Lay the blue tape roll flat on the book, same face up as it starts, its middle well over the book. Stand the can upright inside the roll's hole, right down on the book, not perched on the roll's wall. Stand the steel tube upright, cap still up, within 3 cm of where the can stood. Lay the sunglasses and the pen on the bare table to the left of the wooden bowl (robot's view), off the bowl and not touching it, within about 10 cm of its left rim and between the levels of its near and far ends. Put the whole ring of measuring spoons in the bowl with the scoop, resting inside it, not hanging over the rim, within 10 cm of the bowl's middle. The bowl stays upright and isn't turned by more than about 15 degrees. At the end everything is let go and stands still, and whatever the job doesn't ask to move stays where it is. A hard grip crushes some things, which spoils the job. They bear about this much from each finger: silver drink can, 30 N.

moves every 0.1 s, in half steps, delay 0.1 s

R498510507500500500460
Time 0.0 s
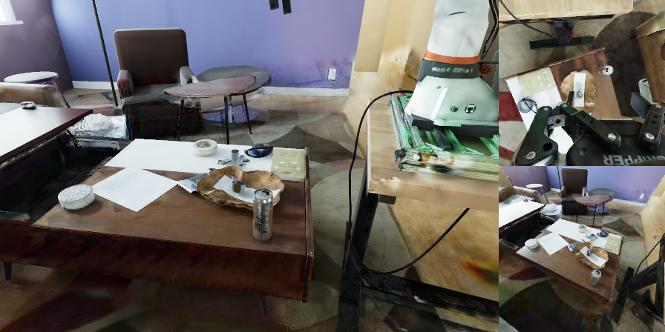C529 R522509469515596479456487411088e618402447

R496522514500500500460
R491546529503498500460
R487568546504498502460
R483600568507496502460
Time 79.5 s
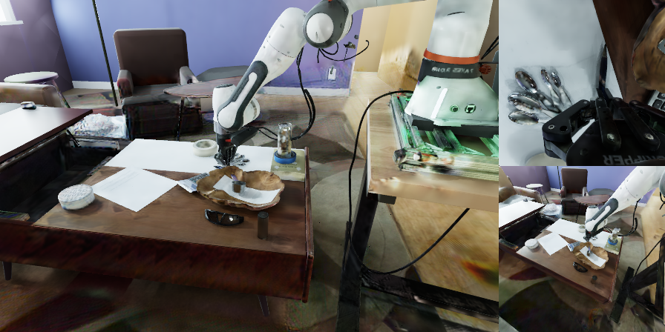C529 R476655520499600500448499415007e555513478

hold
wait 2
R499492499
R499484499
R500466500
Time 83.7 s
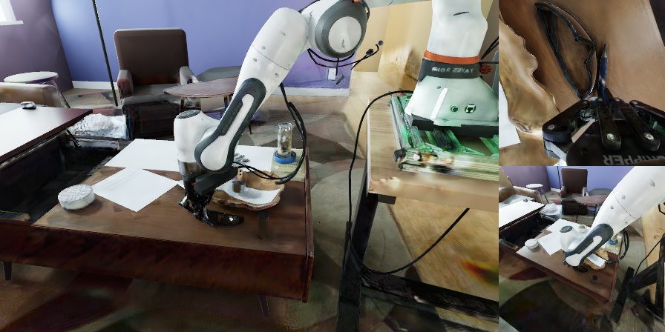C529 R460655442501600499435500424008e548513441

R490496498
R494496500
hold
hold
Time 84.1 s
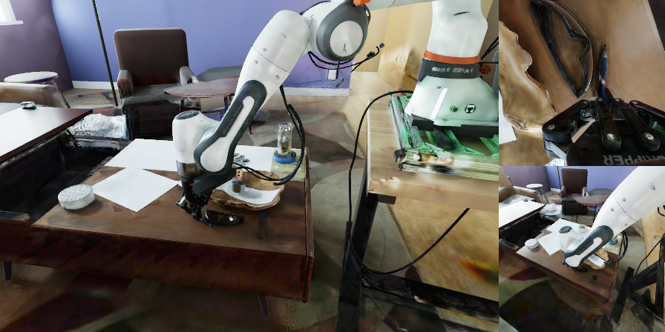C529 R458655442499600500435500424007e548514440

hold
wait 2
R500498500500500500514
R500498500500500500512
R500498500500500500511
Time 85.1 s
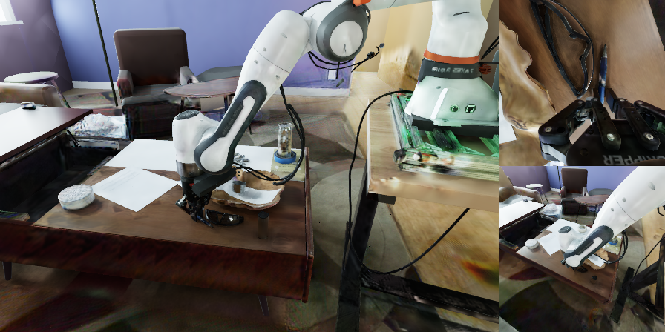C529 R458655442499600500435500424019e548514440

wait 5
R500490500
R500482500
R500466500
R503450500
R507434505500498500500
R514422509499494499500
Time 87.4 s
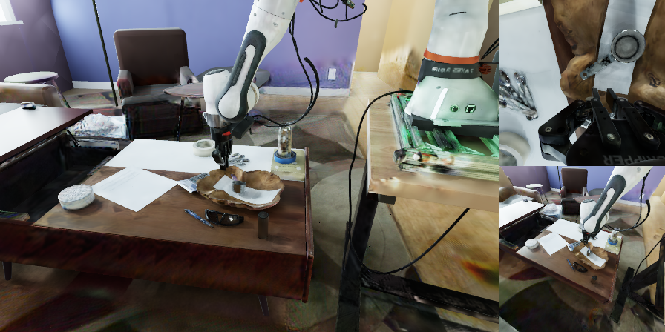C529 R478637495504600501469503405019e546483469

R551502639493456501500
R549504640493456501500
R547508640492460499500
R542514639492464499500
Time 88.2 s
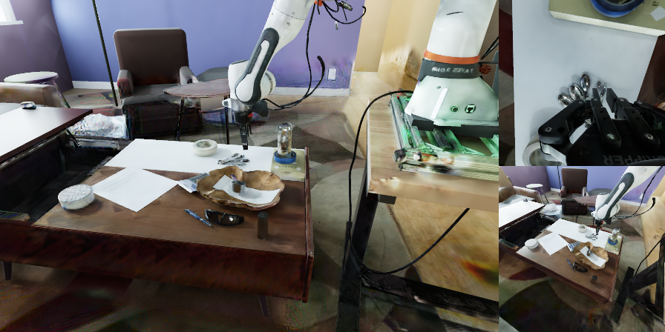C529 R496637538506600501501501400019e557486492

R490538522494492502500
R484528509496492501500
R481520503497494503500
R483512502497494503500
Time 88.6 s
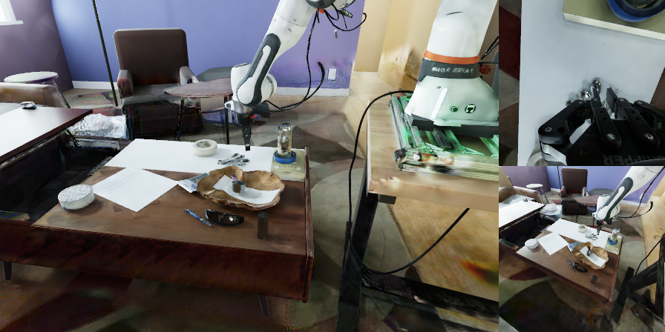C529 R497641542506600501503501400019e559491494

R486510502497494503500
R489510502496494501500
R491510502496496501500
R494508502
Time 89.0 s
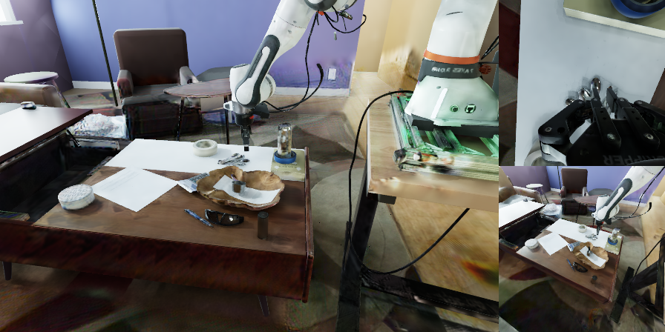C529 R496641542506600500505500400019e559493494

R497506503
hold
hold
hold
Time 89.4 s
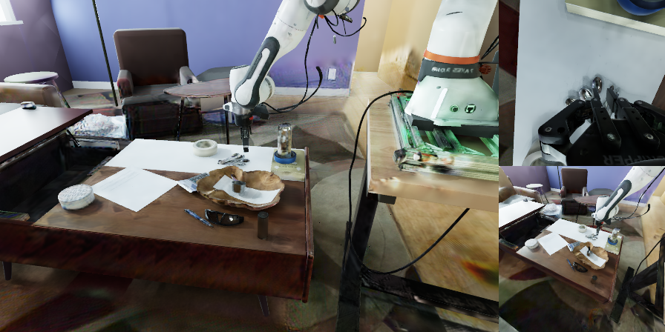C529 R496642543506600500506499400019e560495494

R500496497
R500496497
R500496497
R501496499
R501496499
R501496499
R501496499
R499500508501486501512
R499506520503472503512
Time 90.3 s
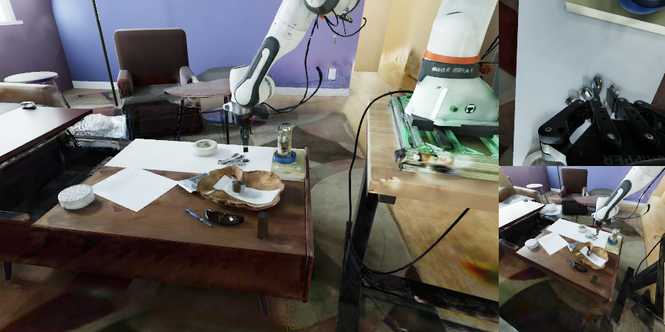C529 R495642543505600499506499400020e560495495

R497514532502458506509
R496524544502452506500
R494536548502448509500
R494546551502448509500
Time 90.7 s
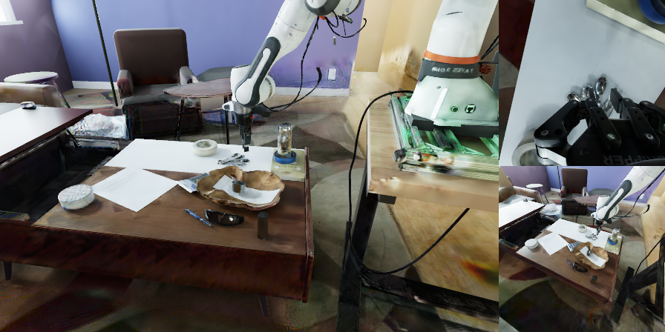C529 R495643546504600500525499403031e562497496

R495542537504462507500
R493544525505468506500
R489544512504470504500
R487538506504474504500
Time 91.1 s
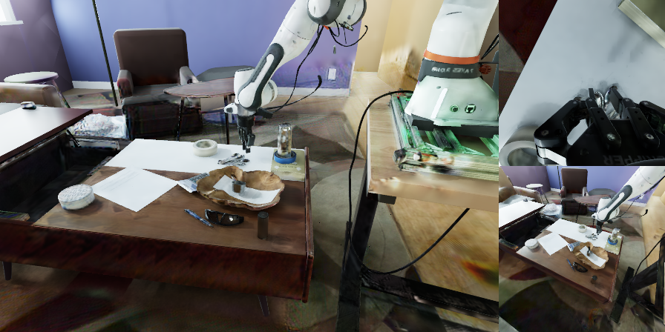C529 R496647550501600500544499410031e565504498

R486536505504484504500
R487532503503490503500
R488528505504494502500
R486522502
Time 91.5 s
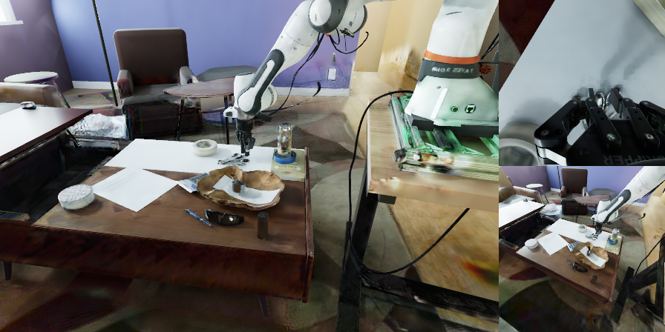C529 R494650549500600500550500414031e566508497

R483518502
R480516499
R483514499
R487512498
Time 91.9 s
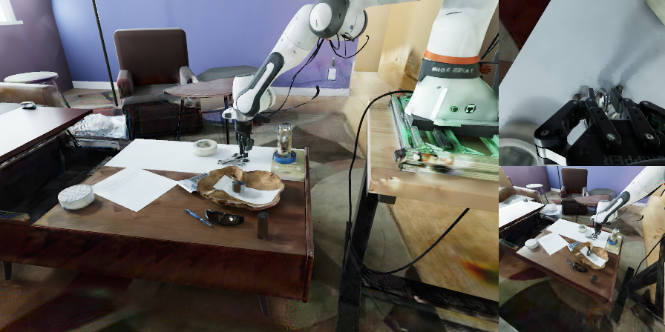C529 R493652549499600499551500414031e567512495

R493512501
R496512501
R497510503
R497510503
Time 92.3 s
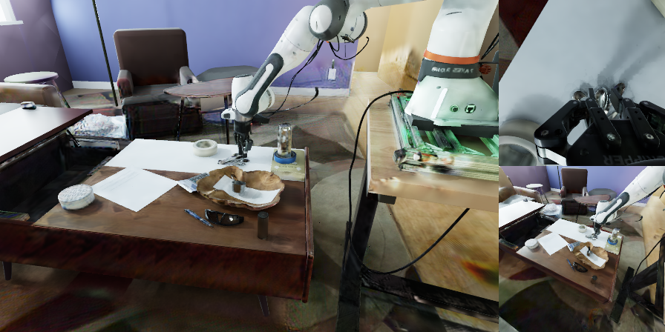C529 R492652549499600500551500414031e567514495

R497510500
R497506500
R497504500
hold
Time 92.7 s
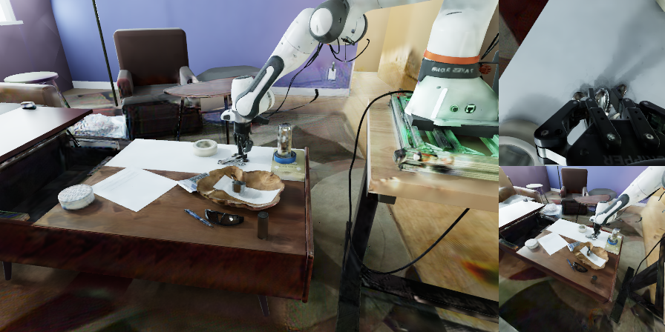C529 R492653549499600501553501415031e567515494

hold
hold
hold
hold
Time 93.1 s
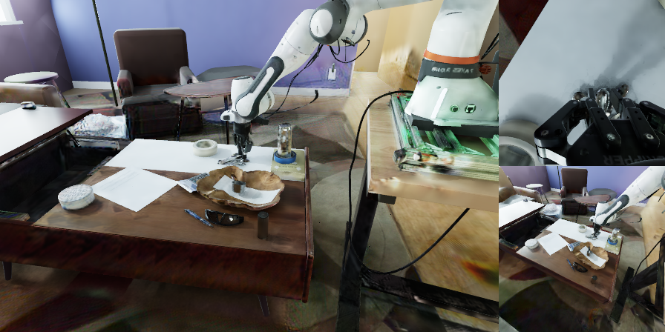C529 R491654549499600502552502415031e567516493

hold
R500498500500502500469
R500498500500500500469
R500498500500500500473
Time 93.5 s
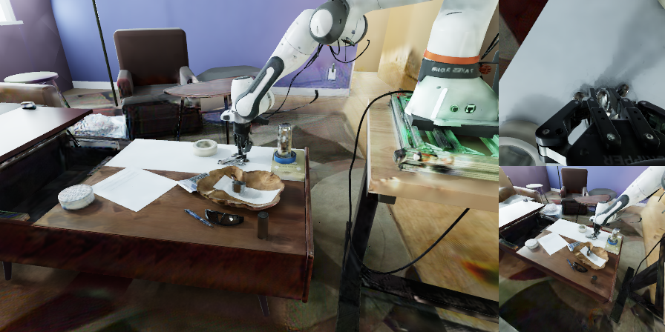C529 R491654549499600502552502414026e567516493

R500498500500500500476
R500498500500500500476
R500498500500500500476
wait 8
R501498499500496500490
R501498499500490500490
R501498499500478500490
R501498499500468500490
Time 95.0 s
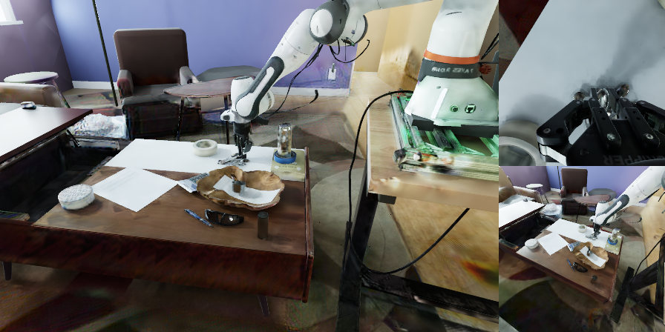C529 R491654549499600502553502415024e567516493

R502498496497456500490
R502498496497448500490
R503498495496442501490
R507498496496438501490
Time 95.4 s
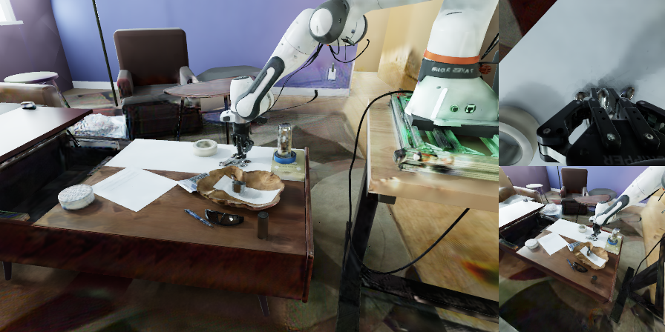C529 R491653549500600503568502427024e567515494

R507498496496438501490
R507498499496438501490
R506498498496442501490
R503498497494448502490
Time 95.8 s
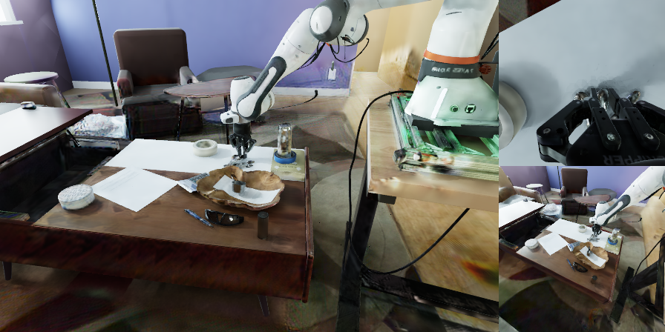C529 R491653548500600502586501450024e567515495

R503498497494460502490
R504498499496468501490e500490506
R507500499496478501490e498490504
R507500499496486501490
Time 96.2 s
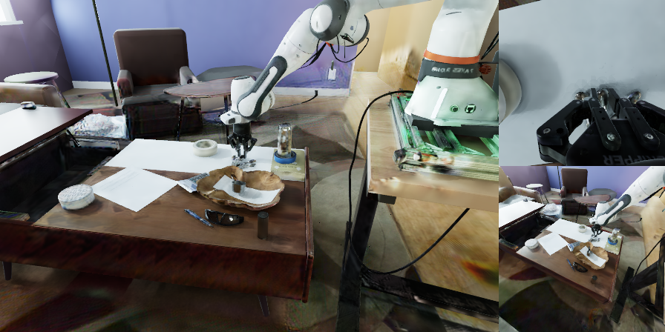C529 R491653548499600502594501467024e568515495

R506498500499492501490
R504498502499494501490
hold
hold
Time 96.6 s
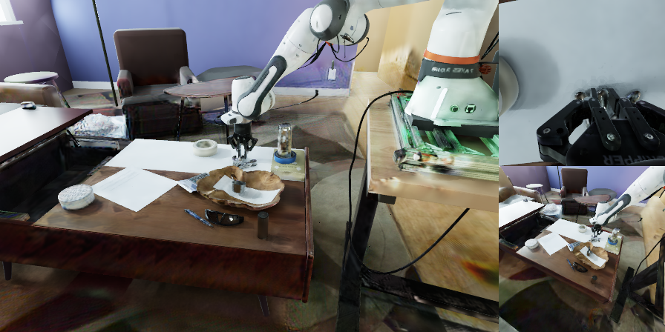C529 R492653548499600500595501470024e568514495

hold
hold
hold
hold
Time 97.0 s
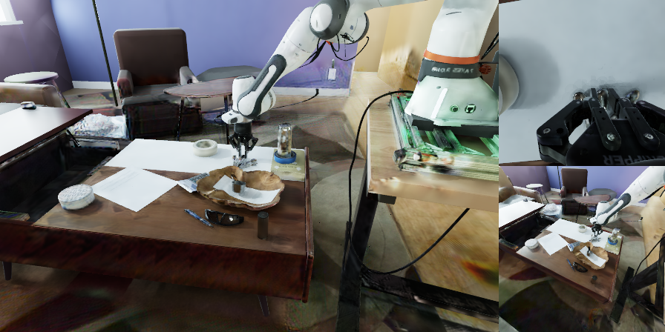C529 R492653548499600500596501471024e568514496

hold
hold
hold
hold
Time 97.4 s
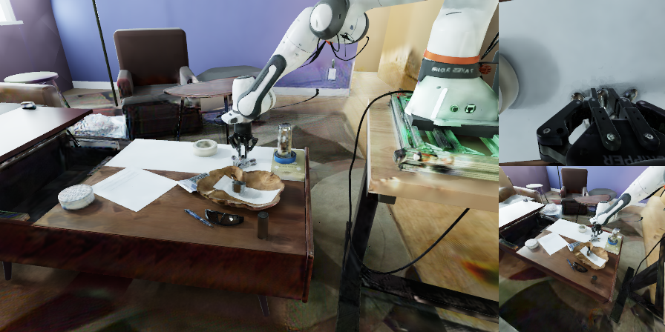C529 R492653548498600500596502471024e568514496

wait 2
R500500500500500500514
R500500500500500500507
R500500500500500500507
hold
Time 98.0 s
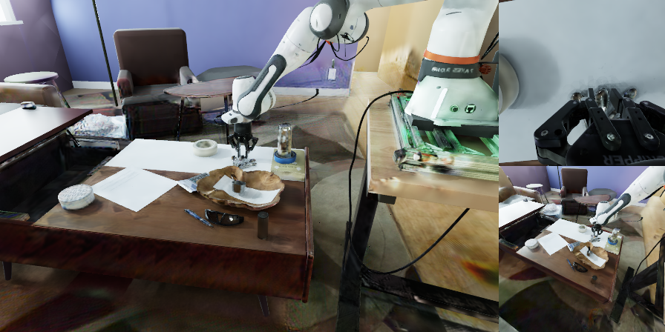C529 R492653548498600500596502471031e568514496

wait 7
R500494500
R499488501
R500476500
R499464499
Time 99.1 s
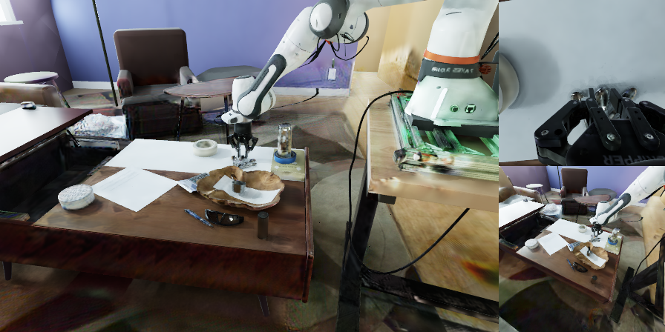C529 R492653548498600500596502472030e567513496

R498456491
R498452483500504500500
R491452457500506500500
R484454434501508501500
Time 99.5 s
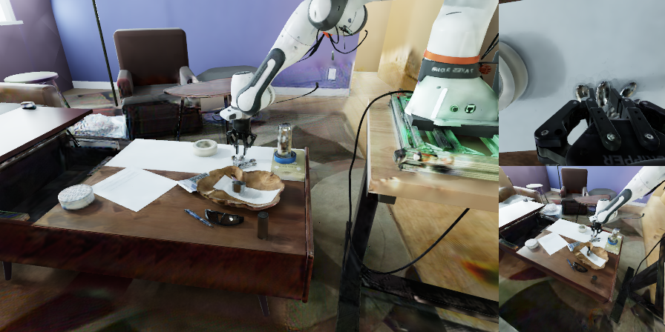C529 R490648547497600500596503472030e566507497

R477460414501508501500
R475466402503506500500
R480474417501506499500
R487480434
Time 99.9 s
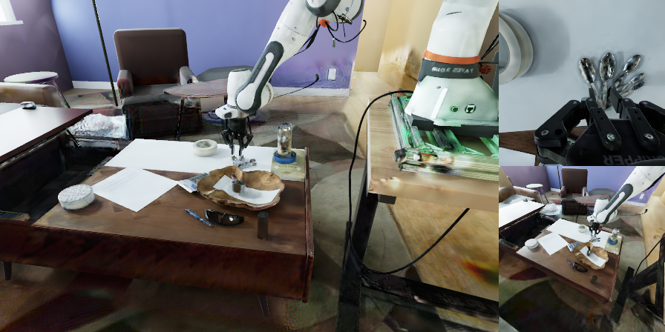C529 R485644535495600500595505470030e562498496

R496484466
R504488489
R504490502e492484494
R504492504e493488493
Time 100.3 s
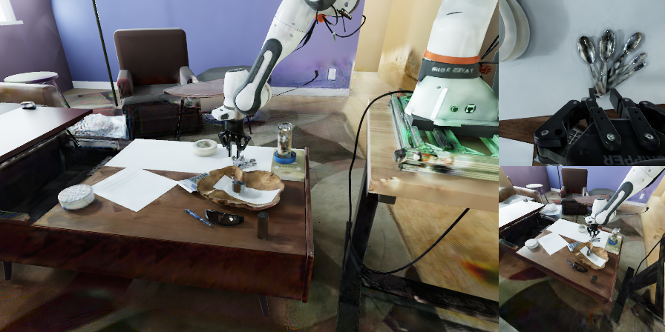C529 R484643528495600500595504470030e559495494

R500494500
R496496496
R495498494
R496500496
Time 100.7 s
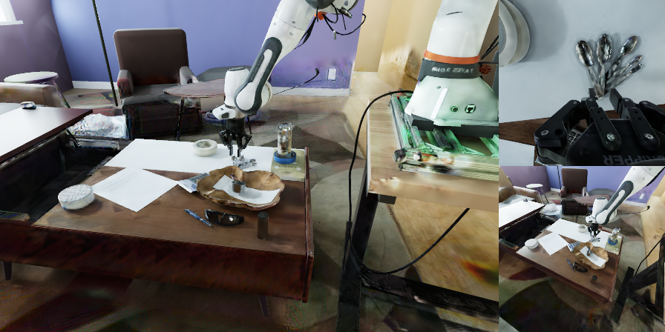C529 R484642529496600501595504468030e559493493

hold
hold
hold
hold
